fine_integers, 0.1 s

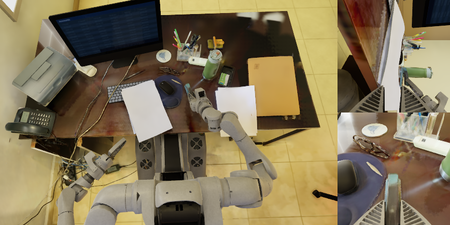R 529 -138 66, 70 17 -69, 24 -97 0, 20. L 272 268 48, 74 -66 -14, 10 -10 99, 24. Camera 31 22 1200, 33 -1 -95, -6 -100 0
52858,-13835,6577,-27831,-3396,-11924,2016,27159,26753,4769,16023,7156,6241,2446

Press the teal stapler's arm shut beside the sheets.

52803,-13972,8114,-27650,-3366,-12257,825,27158,26734,4774,16019,7164,6242,2550
